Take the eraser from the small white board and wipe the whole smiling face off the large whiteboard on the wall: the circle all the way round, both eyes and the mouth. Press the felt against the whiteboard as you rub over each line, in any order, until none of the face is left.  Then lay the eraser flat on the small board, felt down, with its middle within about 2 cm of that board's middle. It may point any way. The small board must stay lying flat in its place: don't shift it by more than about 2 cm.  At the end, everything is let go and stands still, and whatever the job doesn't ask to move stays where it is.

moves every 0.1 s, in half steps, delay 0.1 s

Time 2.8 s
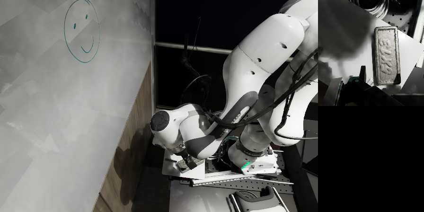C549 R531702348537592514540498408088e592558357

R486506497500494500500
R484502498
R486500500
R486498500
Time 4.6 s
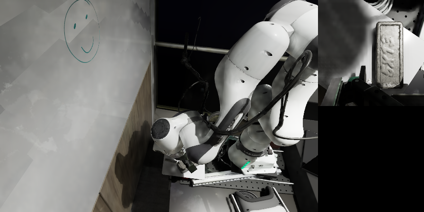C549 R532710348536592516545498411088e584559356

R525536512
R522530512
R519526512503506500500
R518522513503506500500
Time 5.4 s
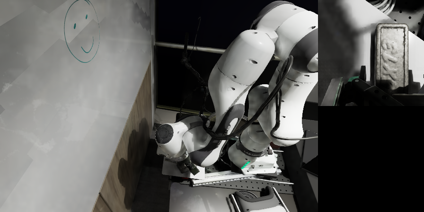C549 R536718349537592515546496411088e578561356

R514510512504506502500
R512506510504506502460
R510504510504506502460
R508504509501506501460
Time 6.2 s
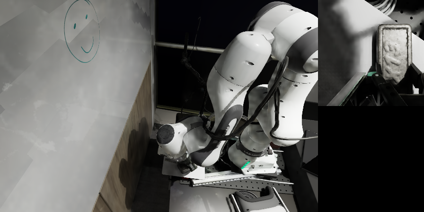C549 R536720350537592515545497411045e577561356

R508500506501502501460
R507498504501502501460
R506498503
R504498502
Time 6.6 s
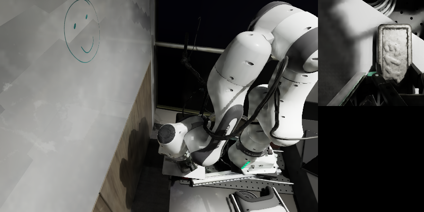C549 R537721350537592515543498410045e577561356

hold
hold
hold
hold
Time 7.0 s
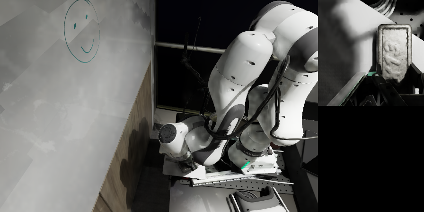C549 R538720350537592515543498410045e578561356

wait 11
R497462500
R494426500500500503490
R491382503498504516490
R490348501496508528490
R493328504492510538490
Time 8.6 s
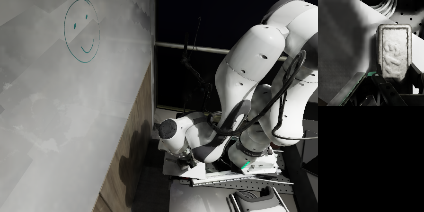C549 R535712351533593516541501409045e588559357

R500322506490510542490
R500322508490510545490
R498328510490510545490
R493334510487510545490
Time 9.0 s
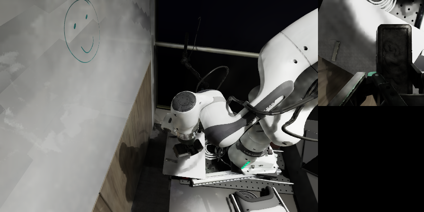C549 R529687353513598513534508406045e621560359

R490340510487512545490
R486342511487512542490
R481346512487512542490
R474346513489514541490
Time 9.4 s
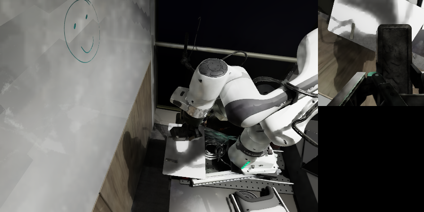C549 R524663356488599510526513404045e649571361

R468344513489514541490
R463342513489514541490
R459342514489512538490
R453344514487512539490
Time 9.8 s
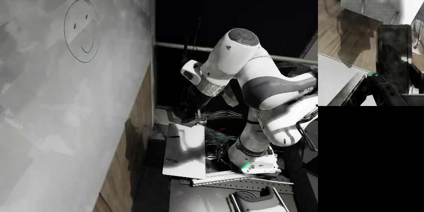C549 R518640359466593509516515402045e661582360

R446346515489512541490
R439348516489512541490
R434348518489512541490
R430350519490512539490
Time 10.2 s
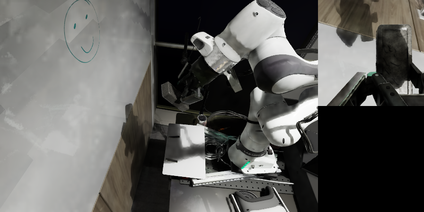C549 R511617362445583509505514401045e665586358

R427350519490512539490
R423352520490512539490
R417354520490512539490
R410358521490512539490
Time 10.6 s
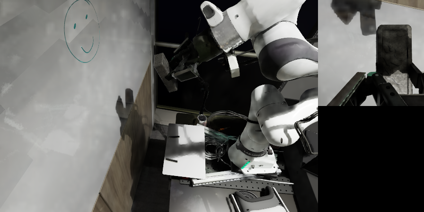C549 R502594366427568511496511401045e664585355

R405360521492512538490
R398362519492512538490
R393364518490512536490
R396380515492512532490
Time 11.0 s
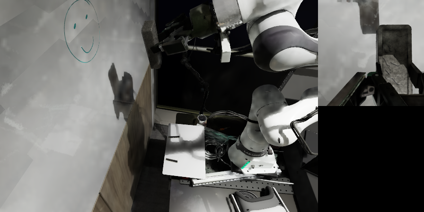C549 R492573369414549514487505401045e659580352

R401394514493512528490
R423432509494508517490
R446462507496504507490
R463482504
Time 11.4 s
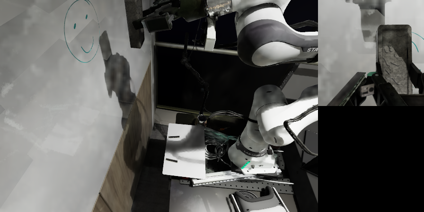C549 R483559371409537517482501402045e651574349

R473488501
R479490501
R479492501
R480494499
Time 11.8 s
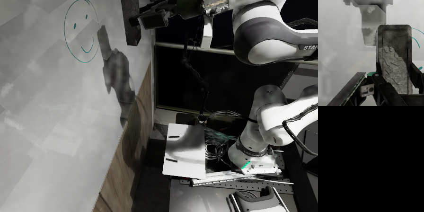C549 R481557371408536518481500402045e649572349

R484498501
R490500501
hold
hold
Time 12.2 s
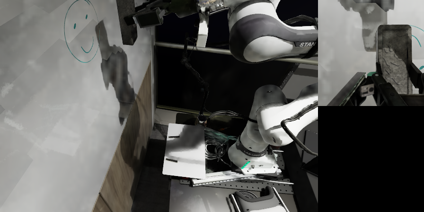C549 R478557371409537517481499402045e647571348

R504498499
R506500500
R506500500
R506502500
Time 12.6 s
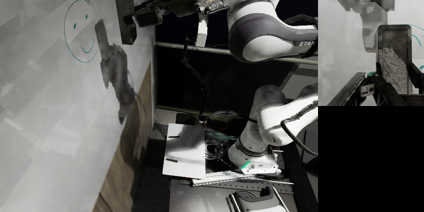C549 R478557371409537517481499402045e646570348

R506502500
R506502500
R506502500
R504504502
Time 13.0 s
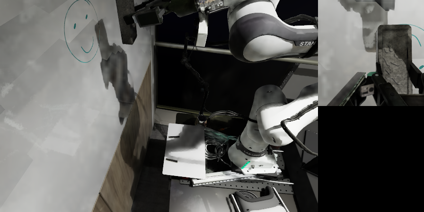C549 R478556371409537517481500402045e646570348

R503504500
R503506500
R503506500
R473500509
R446494518
R440492518
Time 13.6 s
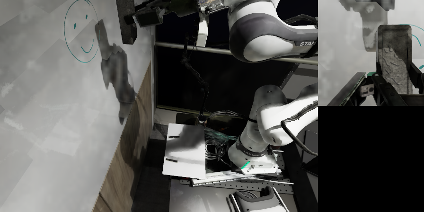C549 R478557371409537517481500402045e646570348

R421484522
R413478521
R413476518
R417478517
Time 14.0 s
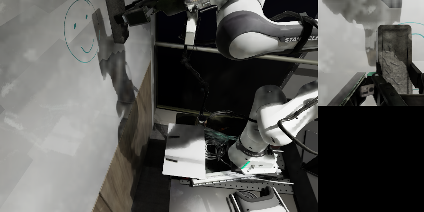C549 R470557374409538518481500402045e639566349

R427480513
R439480511
R449480507
R456480506
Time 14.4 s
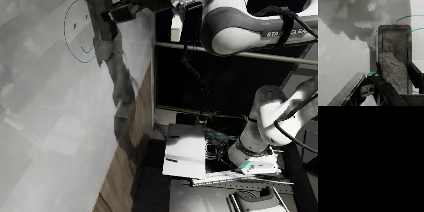C549 R463557376409538517481499402045e632563351

R459482506
R460484504
R460486504
R460486504
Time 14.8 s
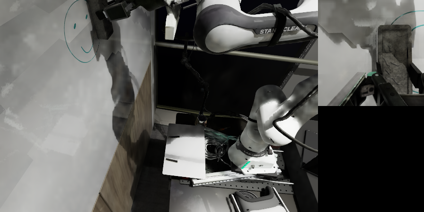C549 R460556377409538517481499402045e629562351

R466486502
R470486500
R473486501
R473486501
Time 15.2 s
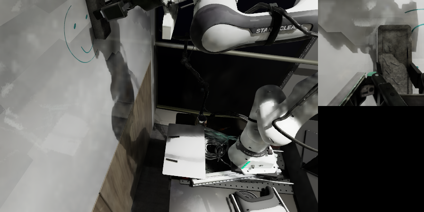C549 R458556377409538517481499402045e627561352

R473486501
R476486501
R476484501
R477484499
R477484499
R477484499
R477484499
R477484499
R477484499
R477484499
R477484499
R478484479
R479484460
R474484434
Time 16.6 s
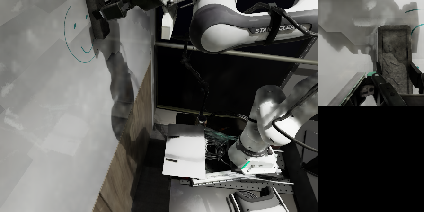C549 R458556377409538517481500402045e627561351

R469486408
R467490394
R464494391
R462498393
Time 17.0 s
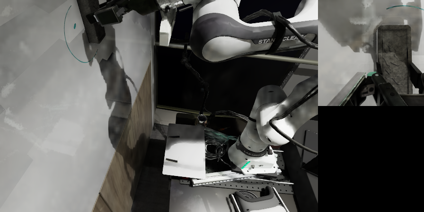C549 R456554366409537518481501402045e626561347

R464500397
R462502398
R463504403
R466520411
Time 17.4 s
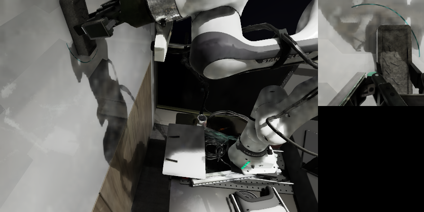C549 R453554351408536517482501402045e624562342

R467536418
R472562444
R477580464
R484588501
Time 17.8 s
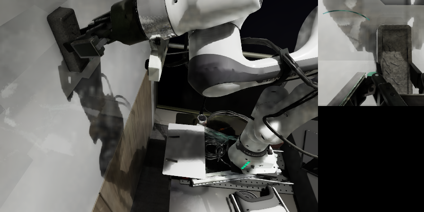C549 R451558340408536517482501402045e622562339

R491596531
R498584562
R506570588
R509560609499504496490
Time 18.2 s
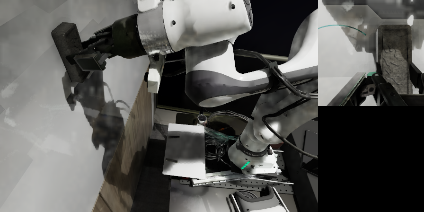C549 R450564341407535516483500401045e622562338

R512548623499504496490
R513538631500504497490
R513532633500504497490
R513528633500504497490
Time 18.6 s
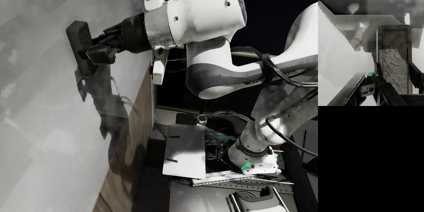C549 R453568352408535515483499401045e624562343

R511524632499504496490
R511522629
R512520626
R510518625
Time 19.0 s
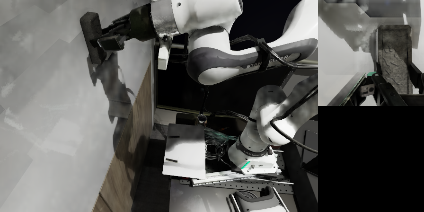C549 R456569367408536516483500401045e627561349

R510518622
R528520589
R545522554
R566530520
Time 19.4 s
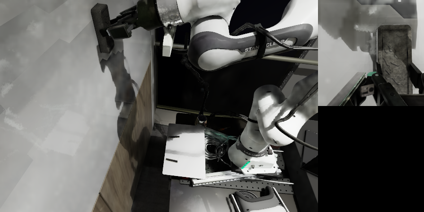C549 R459569381408536517482500402045e629561355

R584538493
R588538477
R591556475497498491490
R589576474496498481490
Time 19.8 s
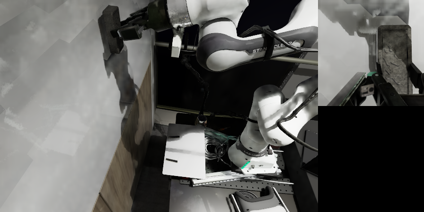C549 R466572383409537518481500402045e635564355

R584588476494498473490
R581594476492498469490
R580596474492498469490
R577596474491496470490
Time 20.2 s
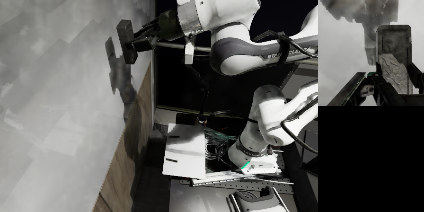C549 R475582382414547518480501402045e644568353

R566580477494496476490
R559572478494496479490
R553564480492496480490
R547560480494496481490
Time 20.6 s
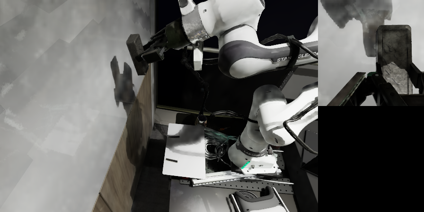C549 R482592381420557517480501402045e648571353

R544554480493496484490
R540548481495496486490
R537544484493496487490
R534540484495496489490
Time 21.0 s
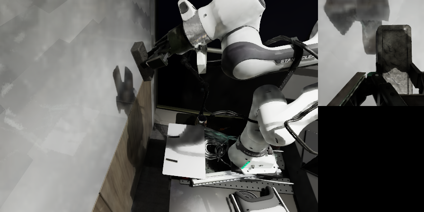C549 R485597380424563517480502402045e650573353

R534538484493496490490
R532536484493496490490
R532536484493496490490
R530530485495496491490
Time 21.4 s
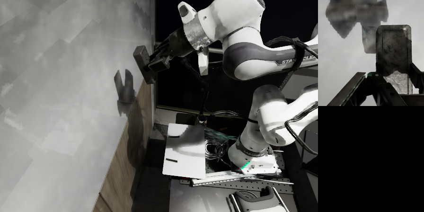C549 R487600380426566516480501402045e651573353

R527526485495496494490
R525522485496496496490
R523520487496496496490
R523520487496496496490
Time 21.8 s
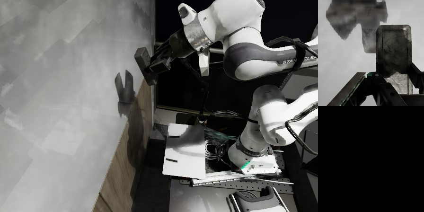C549 R488602380427567516480502402045e652573353

R522520488496496496490
R519516488
R514510492
R507504496
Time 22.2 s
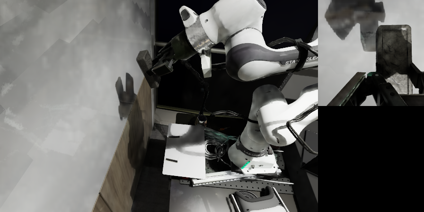C549 R490604378428568514482501402045e653575354

hold
hold
R496500501
R496500501
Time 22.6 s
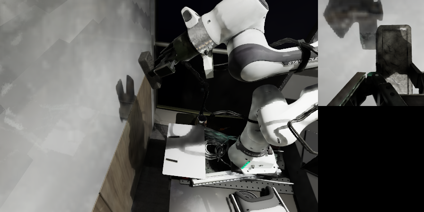C549 R491604378428568513482500402045e655576354

R496500501
R496500501
R496500501
R496500501
R496500501
R496498501
R497496503
R497496503
R499494501
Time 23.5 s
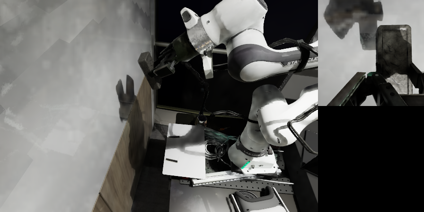C549 R491605378428569513482500402045e654575355

R499494501
R506524500497500491490
R516556499496500481490
R523578498495500474490
R530590497495500472490
